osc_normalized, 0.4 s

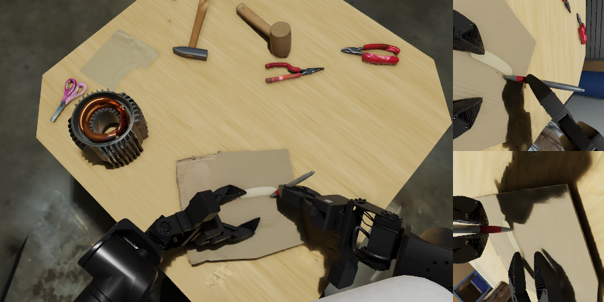R 371 -73 56, 51 56 -65, -21 81 54, 11. L 335 2 18, 37 -77 -52, -88 -46 6, 64. Camera 172 57 845, 34 1 -94, 2 -100 0

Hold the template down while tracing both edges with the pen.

[0.013, -0.083, -0.001, 0.000, 0.000, 0.000, 1.00, 0.000, 0.000, -0.003, 0.000, 0.000, 0.000, -0.40]
